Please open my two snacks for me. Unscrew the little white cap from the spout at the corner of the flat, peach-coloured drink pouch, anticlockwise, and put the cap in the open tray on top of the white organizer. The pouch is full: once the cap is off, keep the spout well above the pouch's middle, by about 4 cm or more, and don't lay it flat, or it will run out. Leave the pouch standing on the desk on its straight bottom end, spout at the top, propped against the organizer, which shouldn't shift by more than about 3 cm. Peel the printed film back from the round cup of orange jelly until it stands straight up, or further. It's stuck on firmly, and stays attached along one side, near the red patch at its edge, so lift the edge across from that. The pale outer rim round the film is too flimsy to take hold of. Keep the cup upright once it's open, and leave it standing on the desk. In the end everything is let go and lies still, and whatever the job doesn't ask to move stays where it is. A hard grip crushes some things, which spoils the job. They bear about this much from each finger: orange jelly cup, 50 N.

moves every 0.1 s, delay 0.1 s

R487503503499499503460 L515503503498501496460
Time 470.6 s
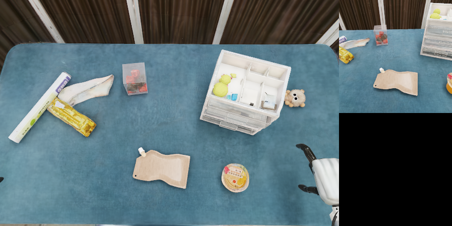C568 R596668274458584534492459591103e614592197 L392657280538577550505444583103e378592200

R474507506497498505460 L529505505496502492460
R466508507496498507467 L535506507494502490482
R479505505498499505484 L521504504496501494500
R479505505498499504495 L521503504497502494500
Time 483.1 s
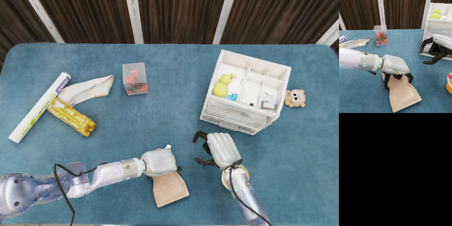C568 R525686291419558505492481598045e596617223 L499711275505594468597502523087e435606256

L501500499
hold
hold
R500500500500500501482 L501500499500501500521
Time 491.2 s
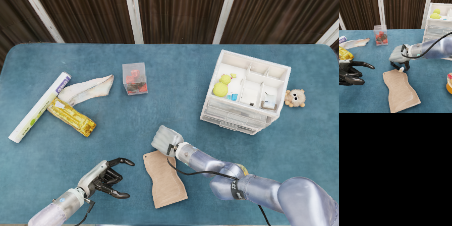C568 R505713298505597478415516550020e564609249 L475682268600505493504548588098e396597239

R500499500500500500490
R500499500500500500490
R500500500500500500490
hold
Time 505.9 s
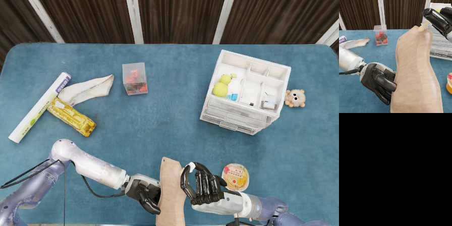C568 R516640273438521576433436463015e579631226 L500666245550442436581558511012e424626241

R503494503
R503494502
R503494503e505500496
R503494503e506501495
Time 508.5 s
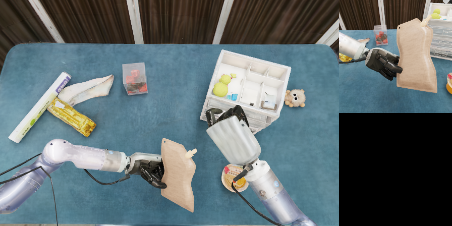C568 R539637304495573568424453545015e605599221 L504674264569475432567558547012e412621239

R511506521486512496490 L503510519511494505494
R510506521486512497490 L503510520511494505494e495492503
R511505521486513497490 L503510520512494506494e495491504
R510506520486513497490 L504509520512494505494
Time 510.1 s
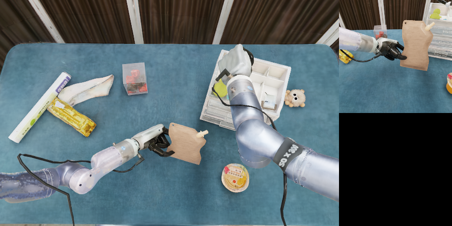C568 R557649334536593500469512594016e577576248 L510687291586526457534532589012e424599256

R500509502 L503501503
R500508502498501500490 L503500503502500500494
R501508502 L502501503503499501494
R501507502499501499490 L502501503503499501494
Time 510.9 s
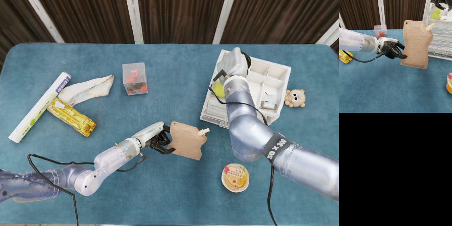C568 R558655335537593496471515595016e574580250 L510688293587530461531529591012e427599256

hold
hold
hold
hold
hold
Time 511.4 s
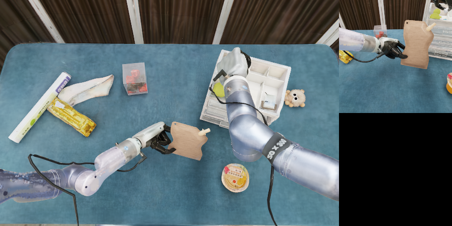C568 R558655336537593496471515594016e574580250 L511687293587530460532528591012e427599256

R500503500
R499506500499500500490
R500506499
R500506499
R499507499
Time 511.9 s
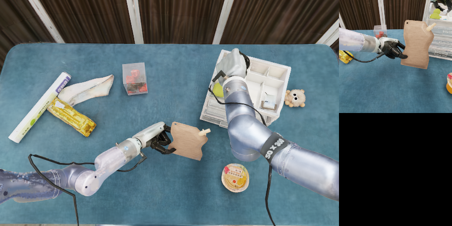C568 R557656336538593496471516594016e573581250 L511687293587530460532528591012e428599256

R500506499
R502506499
R502507499
R501506499
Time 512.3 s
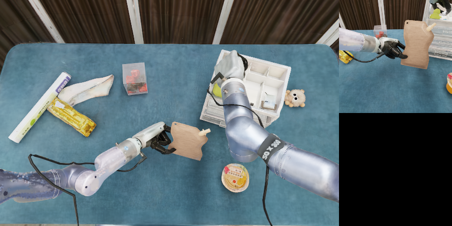C568 R557659336537593496470516594016e573582250 L511687293587530460532528591012e428599256

R501506499
R502506499
R502506499
R502503500
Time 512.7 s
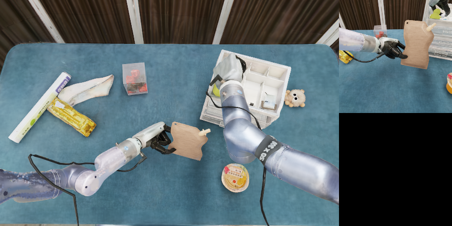C568 R556661335537593496470516594016e572584251 L511687293587530460532528591012e428599256

R502501500
hold
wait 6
R500500499499500500516
R500500499499500500516
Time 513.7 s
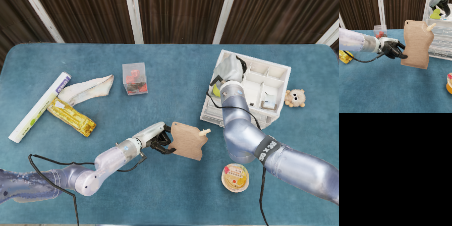C568 R557662335538593495471516594016e572584251 L511687293587530460532528591012e428599256

R500499500500500500512
R499499501500500500505
hold
hold
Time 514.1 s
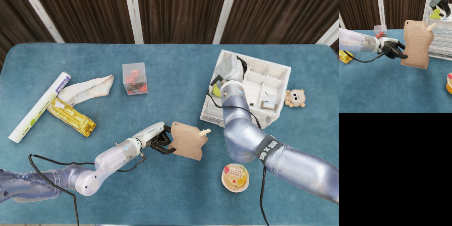C568 R557661335538593495471517594020e572584251 L511687293587530460532528591012e428599256

hold
hold
R499478498500499499500
R498455497
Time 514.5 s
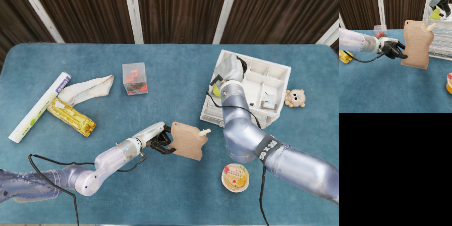C568 R557660335538592495471518594020e573583250 L511687293587530460532528591012e428599256

R494457489505495499500
R490473477507490498500
R492487475505490497500
R492490476507490497500
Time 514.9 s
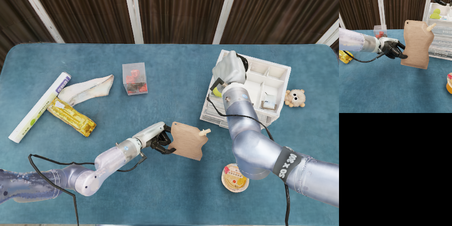C568 R553647328540592503462513591020e578574247 L511687293587530460532528591012e428599256

R490495471508488496500
R492500475505491497500
R493499476506491497500
R489498471508488497500
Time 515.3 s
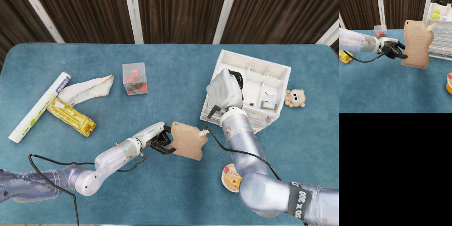C568 R549645318543589518449507586020e584575244 L511687293587530460532528591012e428599256

R490501474505490498500
R490500475506491497500e505511498
R488500471508489496500
R488502474505490498500
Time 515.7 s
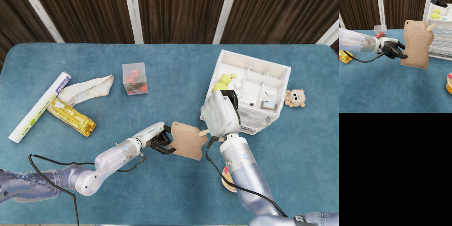C568 R544645307543584534436502577020e587580242 L511687293587530460532528591012e428599256

R488504476505490498500
R484506474507488497500
R486508478504491498500
R485510481505491499500
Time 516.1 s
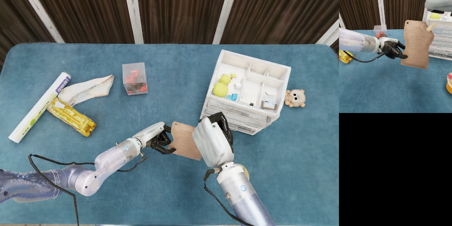C568 R538647297541578547425499566020e589589241 L511687293587530460532528591012e428599256

R480513479507488498500
R483515482505490498500
R482514484505491498500
R480516482507489497500
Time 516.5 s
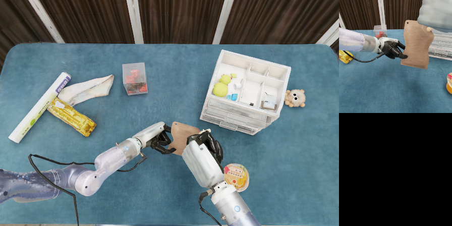C568 R531651290535573559416497554020e589598240 L511687293587530460532528591012e428599256

R481516483505490498500
R482516485505491498500
R481515486506490498500
R483515486505491498500
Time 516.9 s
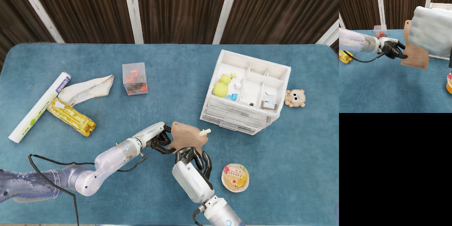C568 R523658284529566570409497541020e587607239 L511687293587530460532528591012e428599256

R488510490503494498500
R492510497502496499500
R495511502502497500500
R496510502502497499500
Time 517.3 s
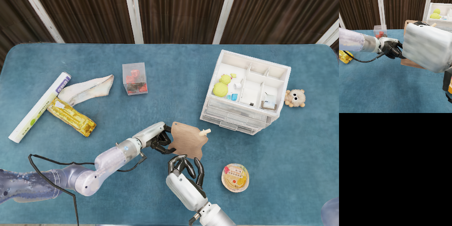C568 R518663281524562575406497533020e585612238 L511687293587530460532528591012e428599256

R496508501502497499500
R496507502502497499500
R496506502
R496506501501498500500
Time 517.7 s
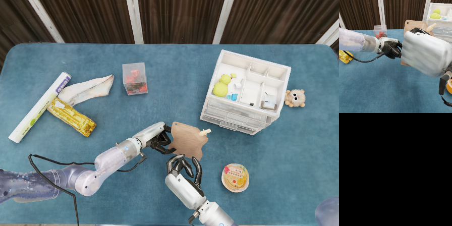C568 R517666282522560577405498530020e583613238 L511687293587530460532528591012e428599256

R496506501501498500500
R498504501
R498502500
hold
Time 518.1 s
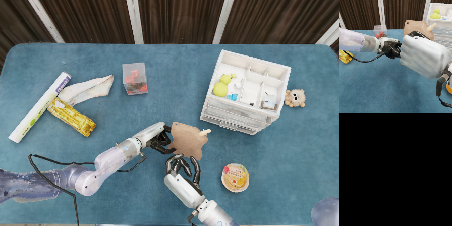C568 R516668283521559578404498528020e582614238 L511687293587530460532528591012e428599256

hold
hold
hold
R500502502500499500540
R501504505501499500540
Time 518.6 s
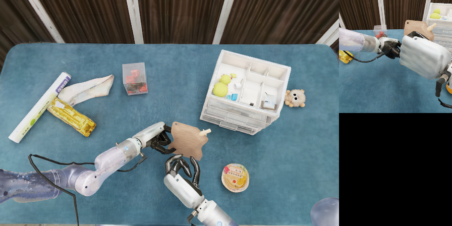C568 R516668283521559578404498528030e582615238 L511687293587530460532528591012e428599256

R502504507501500500540
R502504506500501500540
R501504506500501500533
R501505507500501500517
